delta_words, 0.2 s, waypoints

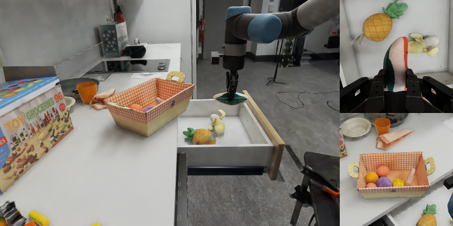R 214 325 762, -1 100 -1, 14 1 99, 27. Camera 557, -2 45 89, 100 4 0

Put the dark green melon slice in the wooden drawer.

R right 14 down 95 away 2 tipaway 0 close 27
